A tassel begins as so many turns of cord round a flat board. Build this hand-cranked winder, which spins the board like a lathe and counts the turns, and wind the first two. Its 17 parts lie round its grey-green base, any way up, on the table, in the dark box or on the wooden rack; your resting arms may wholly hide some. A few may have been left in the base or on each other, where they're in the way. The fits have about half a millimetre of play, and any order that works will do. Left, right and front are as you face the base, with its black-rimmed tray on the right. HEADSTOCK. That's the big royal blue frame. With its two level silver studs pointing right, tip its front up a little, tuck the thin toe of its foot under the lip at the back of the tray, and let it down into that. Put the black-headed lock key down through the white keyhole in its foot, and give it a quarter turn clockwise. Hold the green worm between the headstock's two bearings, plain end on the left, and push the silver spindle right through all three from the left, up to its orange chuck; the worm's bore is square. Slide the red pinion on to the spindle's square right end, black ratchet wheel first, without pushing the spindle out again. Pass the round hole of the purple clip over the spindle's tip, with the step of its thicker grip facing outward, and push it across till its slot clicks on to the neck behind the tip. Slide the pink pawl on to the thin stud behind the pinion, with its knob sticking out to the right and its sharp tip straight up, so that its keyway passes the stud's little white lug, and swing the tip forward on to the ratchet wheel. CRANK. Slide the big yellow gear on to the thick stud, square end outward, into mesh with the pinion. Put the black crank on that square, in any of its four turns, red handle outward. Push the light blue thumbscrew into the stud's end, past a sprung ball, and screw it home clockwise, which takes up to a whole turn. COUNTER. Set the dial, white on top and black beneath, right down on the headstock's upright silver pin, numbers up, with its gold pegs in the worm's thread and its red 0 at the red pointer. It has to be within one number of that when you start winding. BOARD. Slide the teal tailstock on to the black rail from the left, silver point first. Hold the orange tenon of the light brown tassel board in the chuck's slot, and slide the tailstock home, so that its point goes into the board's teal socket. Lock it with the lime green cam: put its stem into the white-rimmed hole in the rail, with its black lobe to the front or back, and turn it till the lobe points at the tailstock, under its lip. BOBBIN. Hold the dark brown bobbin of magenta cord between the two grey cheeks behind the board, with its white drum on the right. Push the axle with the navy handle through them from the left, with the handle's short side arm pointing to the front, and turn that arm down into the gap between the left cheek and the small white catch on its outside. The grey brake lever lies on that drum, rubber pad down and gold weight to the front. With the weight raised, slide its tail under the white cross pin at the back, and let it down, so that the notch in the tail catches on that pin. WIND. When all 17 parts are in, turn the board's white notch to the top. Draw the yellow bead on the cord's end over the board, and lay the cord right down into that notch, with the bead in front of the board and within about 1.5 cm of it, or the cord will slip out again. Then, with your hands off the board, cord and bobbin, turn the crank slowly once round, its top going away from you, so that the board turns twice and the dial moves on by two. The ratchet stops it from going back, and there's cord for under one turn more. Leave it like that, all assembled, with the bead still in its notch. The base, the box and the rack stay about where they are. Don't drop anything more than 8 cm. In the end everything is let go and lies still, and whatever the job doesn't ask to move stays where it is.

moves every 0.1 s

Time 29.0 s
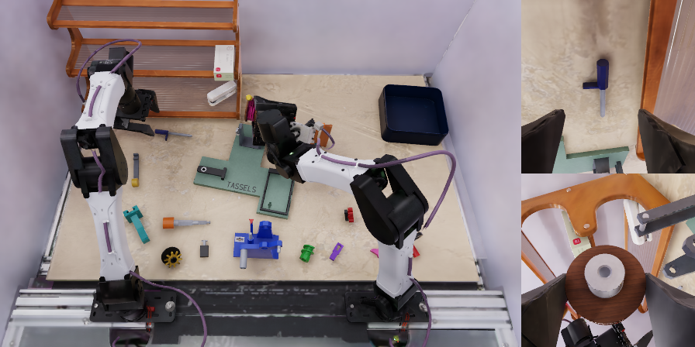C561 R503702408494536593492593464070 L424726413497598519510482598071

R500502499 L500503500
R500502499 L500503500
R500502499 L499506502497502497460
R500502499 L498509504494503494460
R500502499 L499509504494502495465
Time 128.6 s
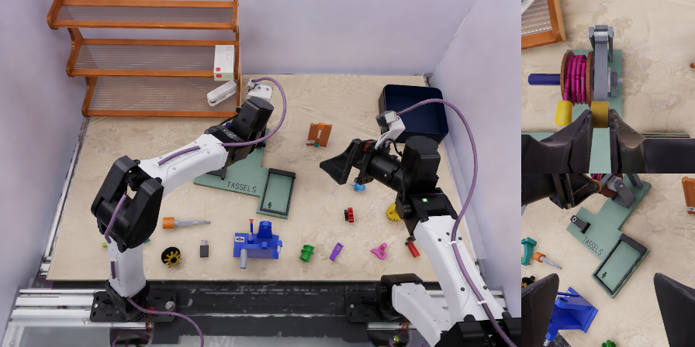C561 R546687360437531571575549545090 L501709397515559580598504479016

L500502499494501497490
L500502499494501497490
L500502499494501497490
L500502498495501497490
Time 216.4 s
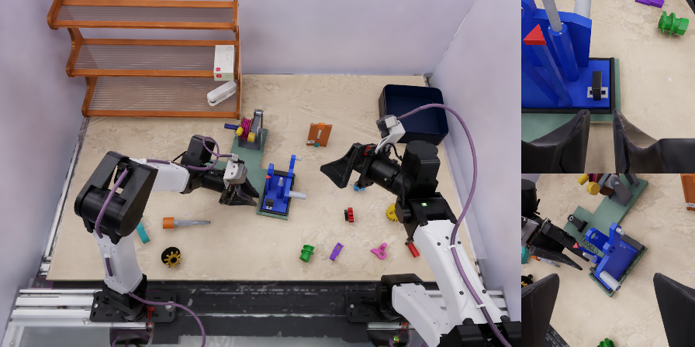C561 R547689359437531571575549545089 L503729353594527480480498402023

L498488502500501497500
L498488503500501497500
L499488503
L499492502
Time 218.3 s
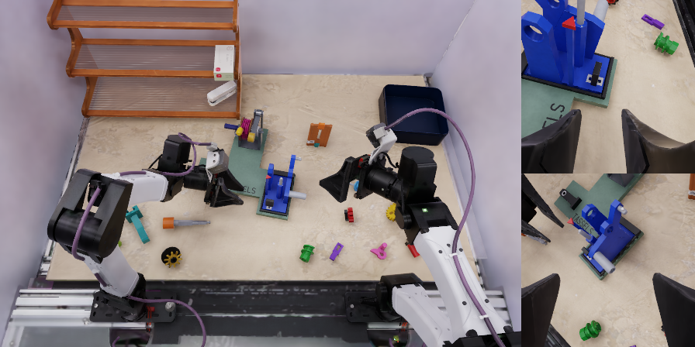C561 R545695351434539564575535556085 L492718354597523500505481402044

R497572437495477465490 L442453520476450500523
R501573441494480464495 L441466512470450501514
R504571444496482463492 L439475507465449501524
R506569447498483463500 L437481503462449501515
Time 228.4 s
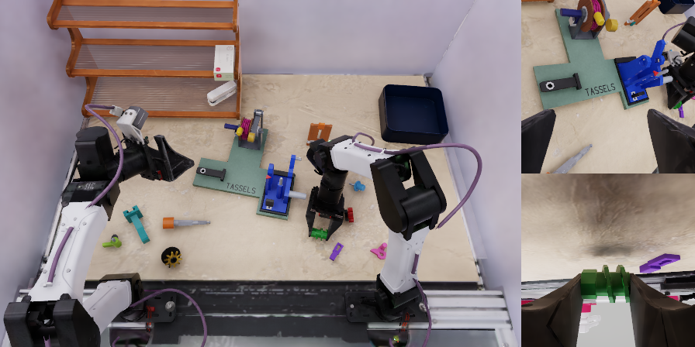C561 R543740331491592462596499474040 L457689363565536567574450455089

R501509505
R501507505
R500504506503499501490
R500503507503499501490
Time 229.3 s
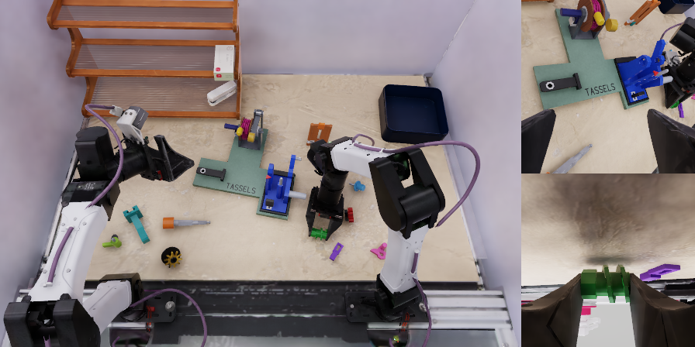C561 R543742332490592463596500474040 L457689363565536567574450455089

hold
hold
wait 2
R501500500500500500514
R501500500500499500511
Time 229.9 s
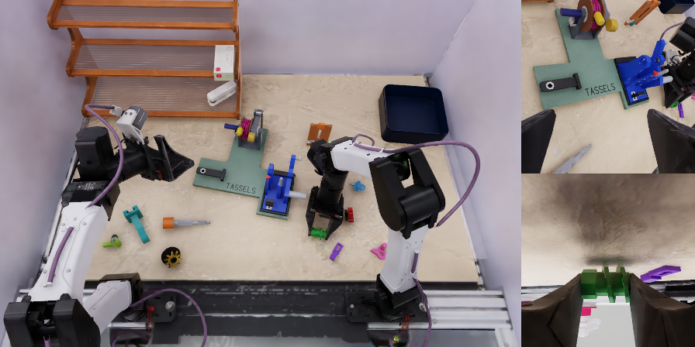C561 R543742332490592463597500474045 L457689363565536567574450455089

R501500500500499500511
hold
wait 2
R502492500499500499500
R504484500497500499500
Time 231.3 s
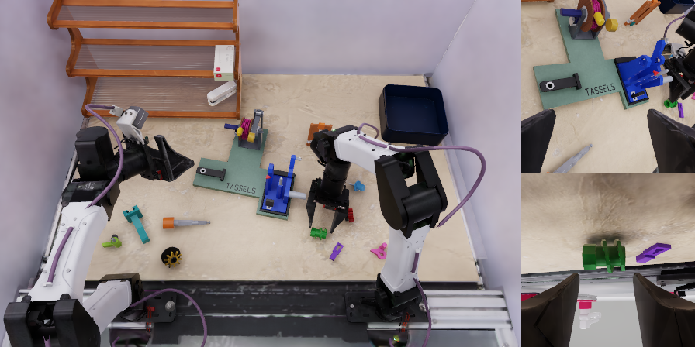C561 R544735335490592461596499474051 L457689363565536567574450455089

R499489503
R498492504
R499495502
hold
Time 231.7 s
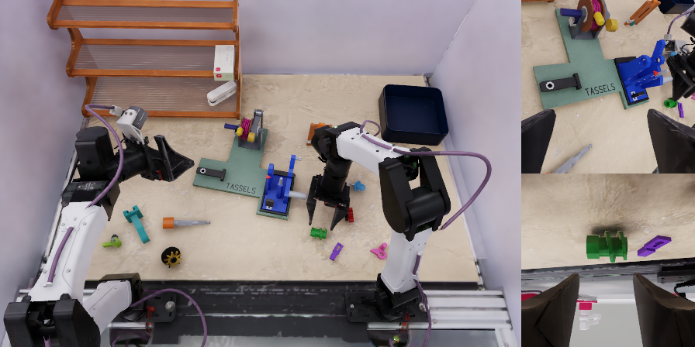C561 R544732336490593464596501474051 L457689363565536567574450455089

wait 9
R501483501500498501500
R502465501501496501500
R502466501509478508505
R503475499518461514505
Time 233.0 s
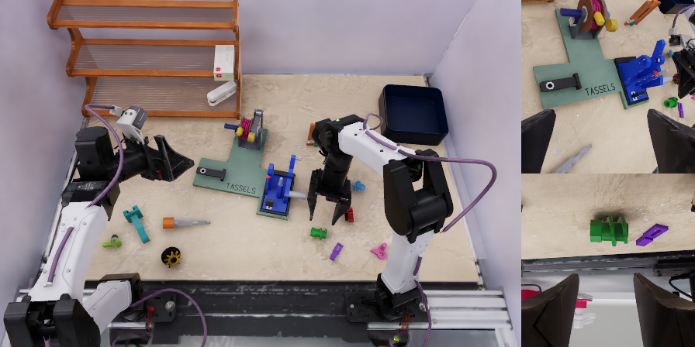C561 R544726338489594467598505481053 L457689363565536567574450455089

R504488492521451516500
R503499489522446515500
R500507492522446514500
R499509498523446513500
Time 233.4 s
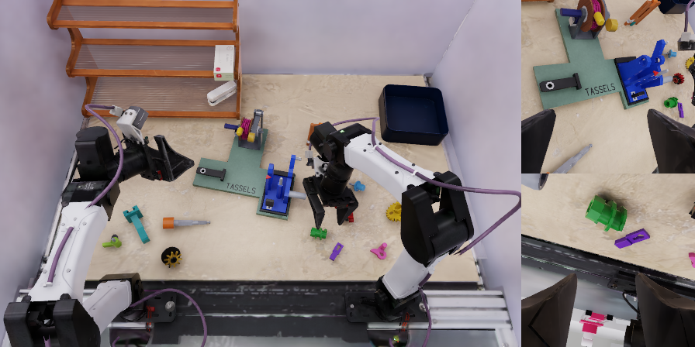C561 R546723333488597480594517530055 L457689363565536567574450455089

R497509503525446513500
R495508507526446512500
R493507509527447511500
R491506511527447510500
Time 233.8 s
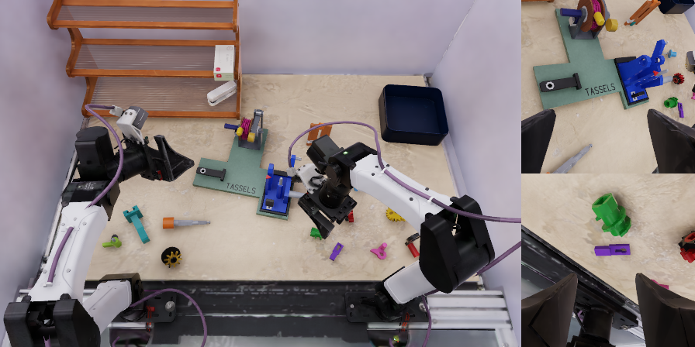C561 R547724330484599494566515574055 L457689363565536567574450455089

R491506507525452509500
R491506502523457508500
R492505503516470506500
R492504506511481504500
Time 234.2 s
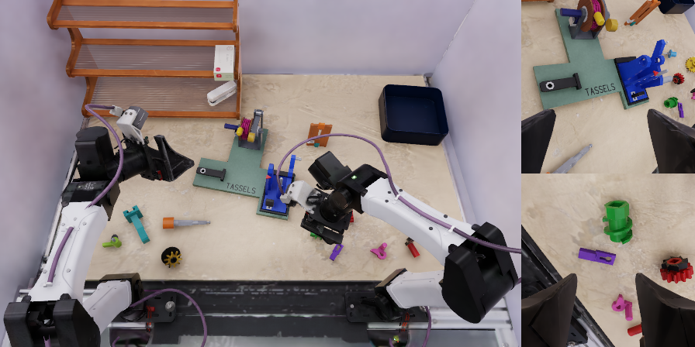C561 R547725329478598504533503594055 L457689363565536567574450455089

R491504510507490503500
R492505508504495502500
R493505506503497502500
R493506504502497502500
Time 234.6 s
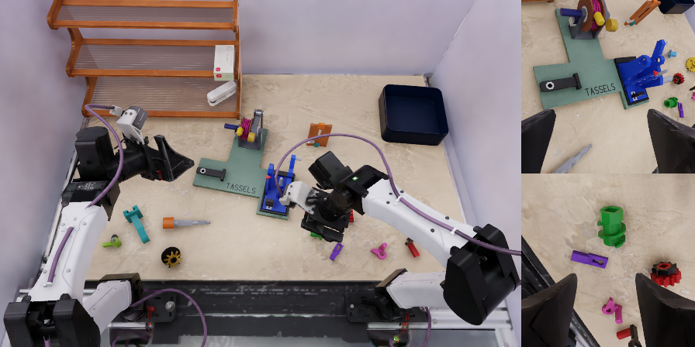C561 R546725330477597507528500596055 L457689363565536567574450455089

R494505503502498502500
R495504502
R497502501
R498501501
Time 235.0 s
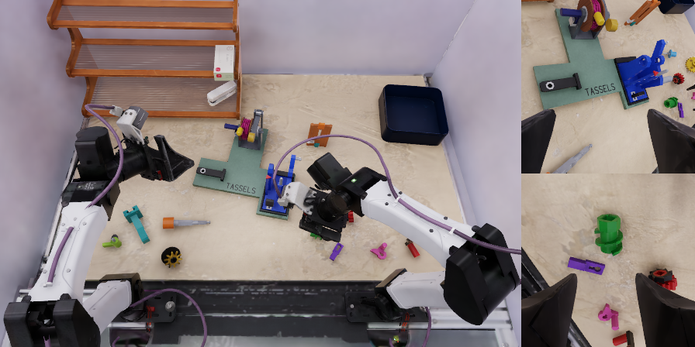C561 R545725331475597508527498596055 L457689363565536567574450455089

hold
hold
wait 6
R495510504501500501500
R491519509502500502500
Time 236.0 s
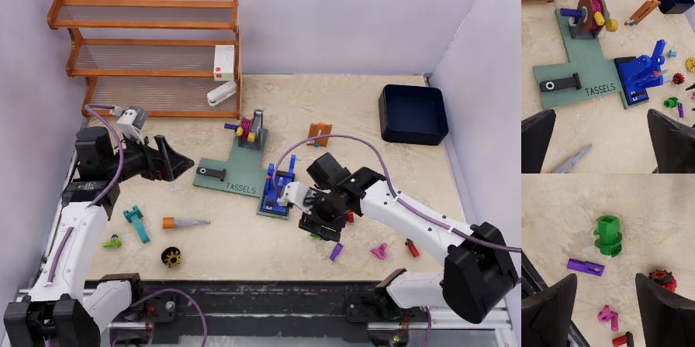C561 R545727332476597508527499596055 L457689363565536567574450455089

R489524512503499503500
R489524511503500502500
R489518509503500503500
R490515507503500502500
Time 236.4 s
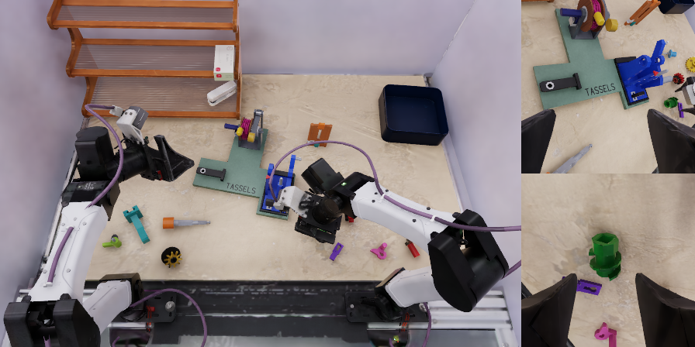C561 R543734333476597508526499597055 L457689363565536567574450455089

R493513505
R494510503
R496509503501501501500
R497508502
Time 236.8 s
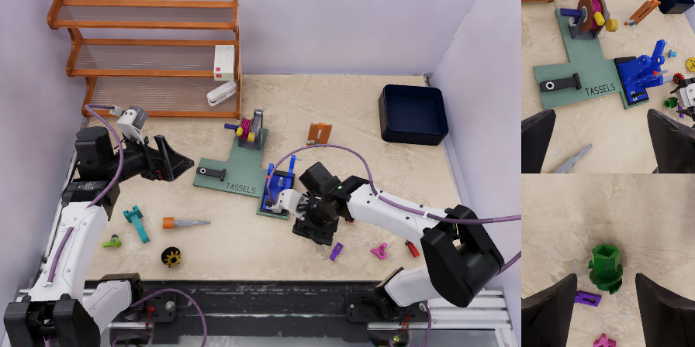C561 R542738333475597508525499597055 L457689363565536567574450455089

R498509501500501500500
R498510499499501499500
R498507500
R498504501
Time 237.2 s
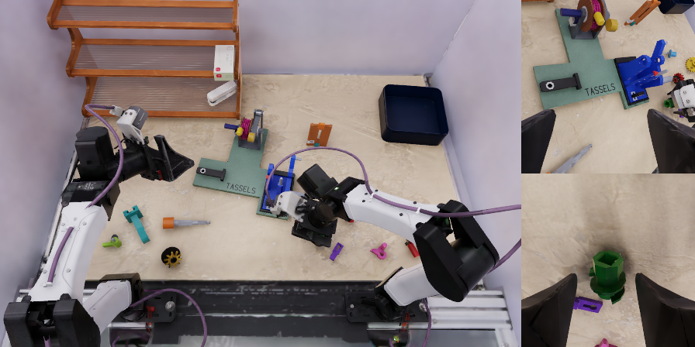C561 R542740332477597506525500597055 L457689363565536567574450455089

R498501502
R499500502
R499500502
hold
hold
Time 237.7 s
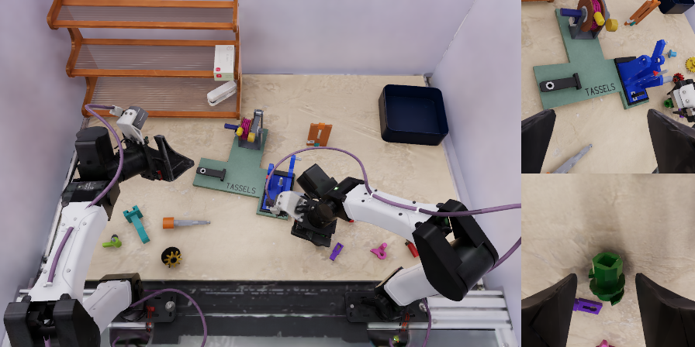C561 R542740333476597506525500597055 L457689363565536567574450455089

hold
hold
hold
R501500500500500500460
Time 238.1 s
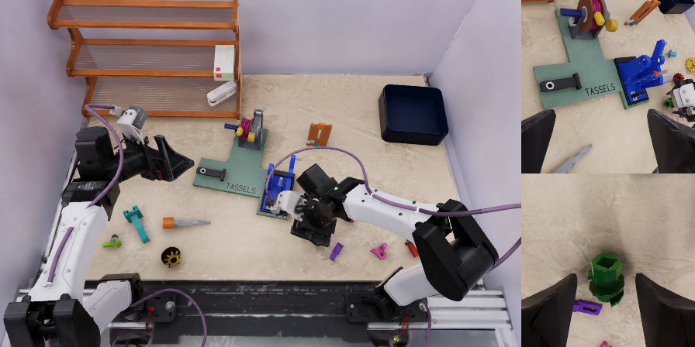C561 R542740333476597507526500597050 L457689363565536567574450455089

R501500500500500500460
R500500500500500500460
R500500500501500500469
R500500500501500500469
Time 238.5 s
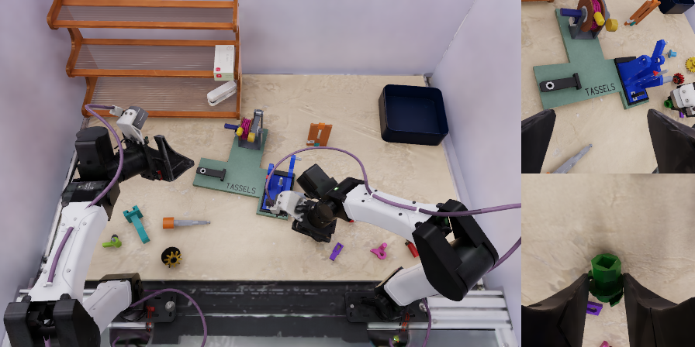C561 R542740333476597507526500597032 L457689363565536567574450455089

R500500500500500500469
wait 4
R504490496499500498490 L493521483502516510500
R508480491497500497490 L486541466505533520500
R508462491495500496490 L479552458507543526493
R506445494495499496490 L479553455508548527493
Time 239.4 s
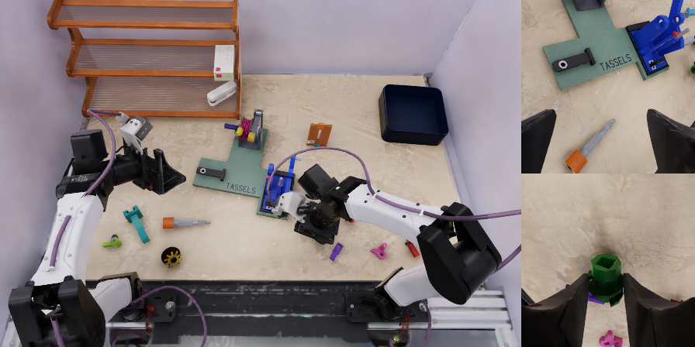C561 R543737331479598504526502597032 L451699358570547554571463440085

R492433513495498499490 L478549458513552528490
R484432524494496500490 L474549462517554530495
R480437532492496499490 L468553463517556532493
R479445534489495499490 L464558463516558534495
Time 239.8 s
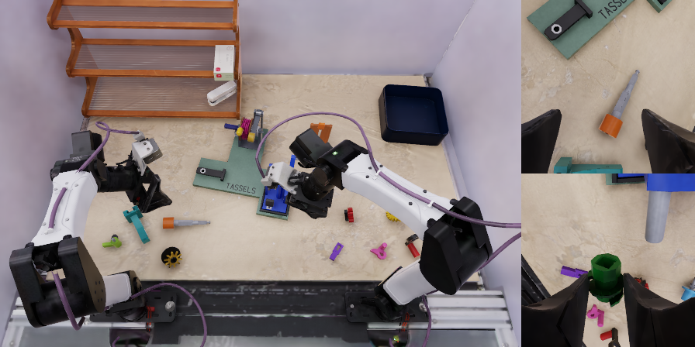C561 R535717342476597504524501597032 L445712351573561531549485414077

R478456536487496499490 L466558460511555532492
R476462539487495500490 L470557456506550528495
R469474550490496501490 L480539463502536519500
R464483559492496503490 L489522471500522510500
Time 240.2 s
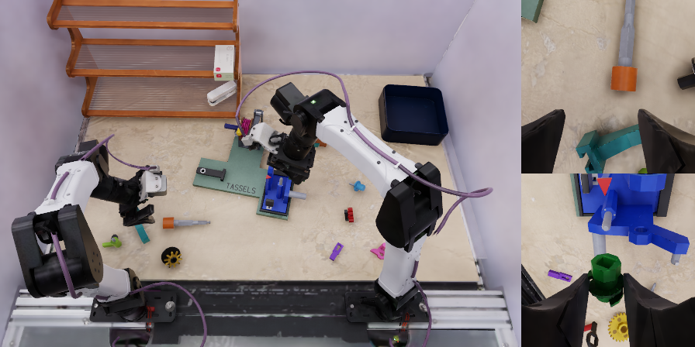C561 R524706361475597499522506597032 L437725345564577510512503401071

R476491539494497502490 L496510477497512504500
R492495515494498501490 L499507480495506501500
R507495491493498500490 L501506480493503500500
R508489488495498501490 L502505481493501499500
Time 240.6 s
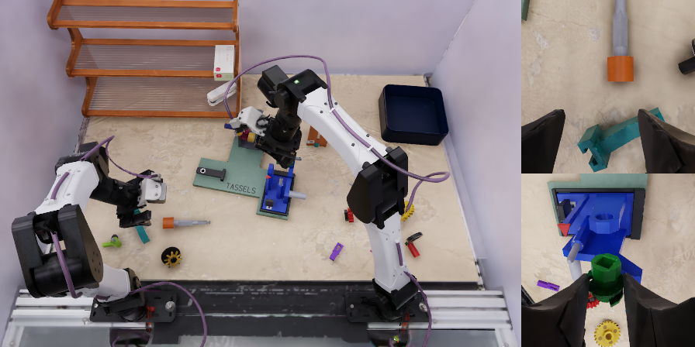C561 R519707369476597496521510597032 L436726344561579507505505400071

R505489493497498502490 L503505482493500499500
R504489495498498502490 L502503487495500499500
R503489497 L502501493497500499500
R501490499
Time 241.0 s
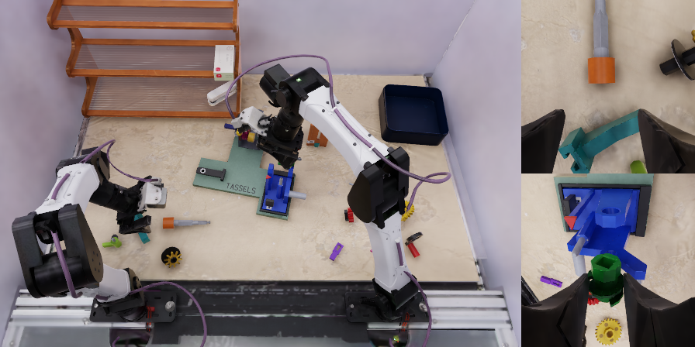C561 R519706368475597493520512597032 L436728339562578502504500400071

R500493499
R500497499
L500500502
L500500502
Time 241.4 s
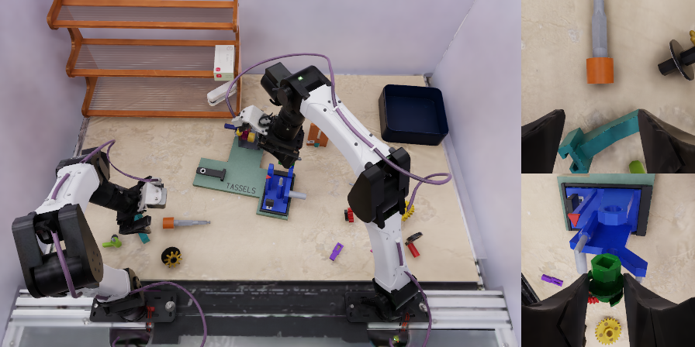C561 R519705368474596493519512597032 L436728339562578502504499400071

L500500502
L500500502
hold
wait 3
R501502499
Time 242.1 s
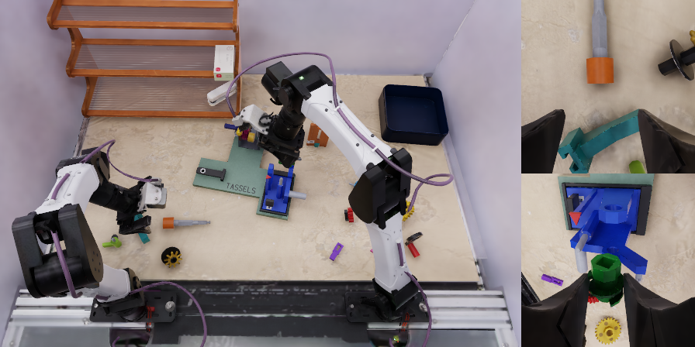C561 R519704367473596493519512597032 L436728339562578502504499400071

R500503500
R500502500
hold
hold
L507509508504498500483
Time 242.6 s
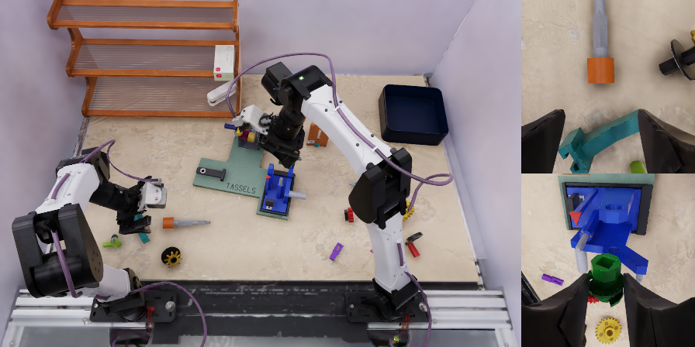C561 R520704367474596493519512597032 L436728340562578503504500400069

L512516512507496501483
L514519513507495500487
L517516510506497500500
L516510511506498499500
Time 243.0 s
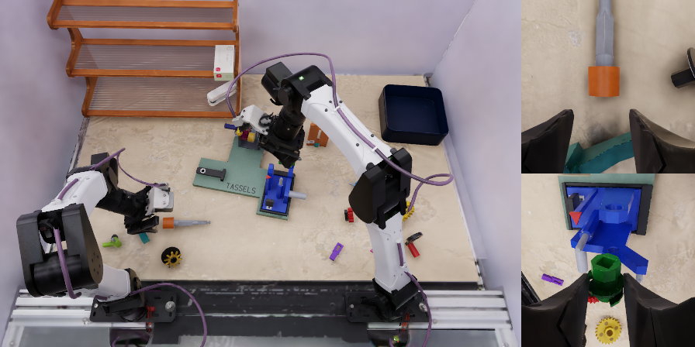C561 R520704367474596493519512597032 L439735340561579506508502400054

L516507507504500499500
L515505505503500498500
L513503504503500498500
L512504501
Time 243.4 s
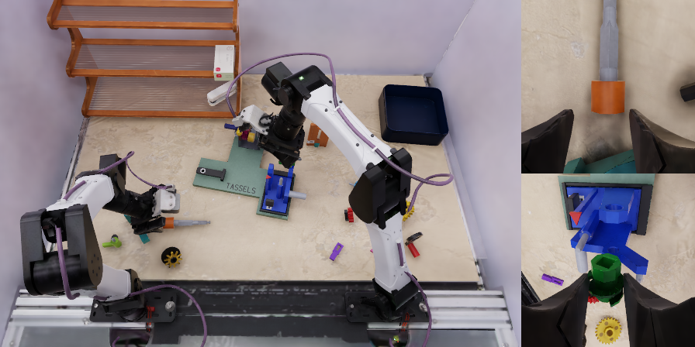C561 R520704367474596493519512597032 L441737341561579507508504400054

L512504499501501498500
L512503498
L512503498500502498500
L511502497
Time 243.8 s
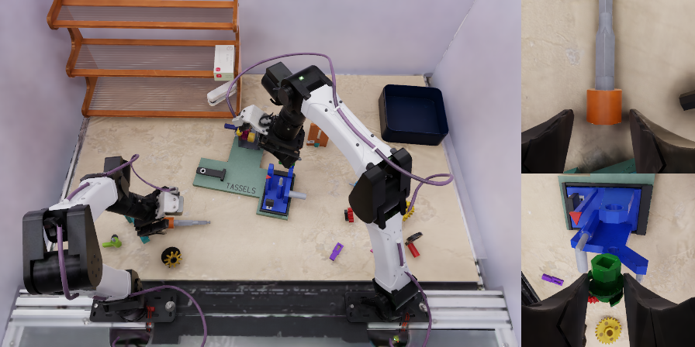C561 R520704367474596493519512597032 L443739341561579507507503400054

L509501498
L508500498
L507500499
L507500498
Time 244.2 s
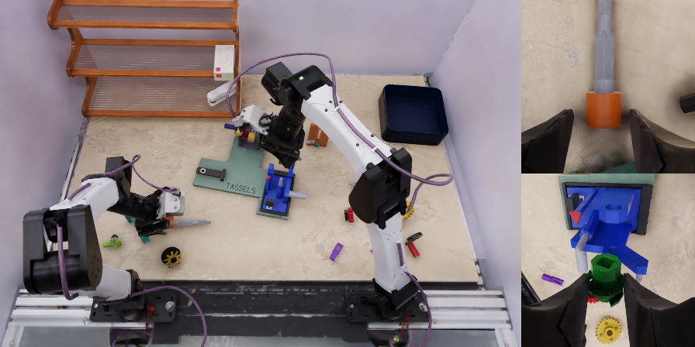C561 R520704367474596493519512597032 L444739341561579507507504400054

L507500498
L506499498
L504499500
L502499501
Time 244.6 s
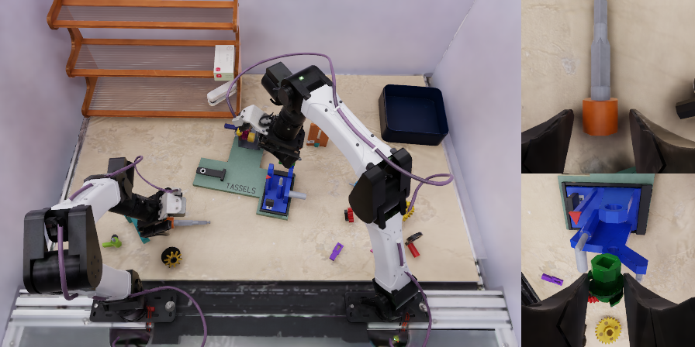C561 R520704367474596493519512597032 L445739340562578506506503400054

hold
hold
L500499500500500500460
L499500500500500500460
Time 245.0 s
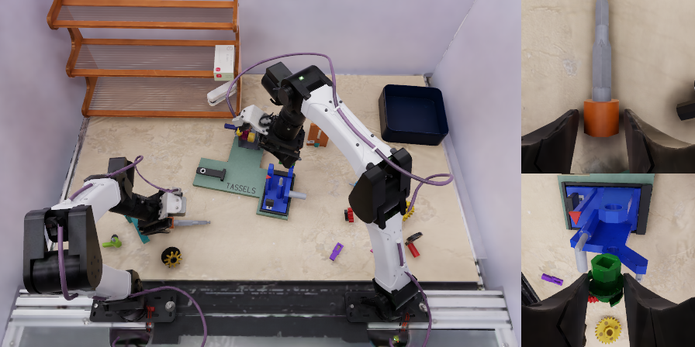C561 R520704367474596493519512597032 L445739340562578506506503400037

L499499500500500500460
L499500500500500500471
L500500500500500500471
L499500500500500500471
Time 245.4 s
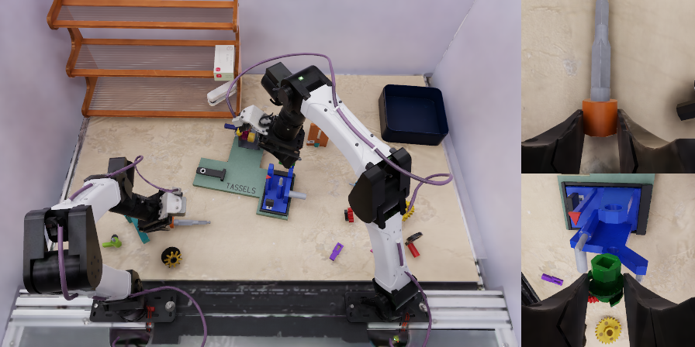C561 R520705367474596493519512597032 L445739340562578506506503400030

L499500500
L500500500
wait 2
R492503504501500502490 L500488498
R485507506503500502490 L500477497499500500490
R486514505502500502490 L506462505505501499490
R490519504502500502490 L512449518513503497490
R492515501 L524448548535506496490
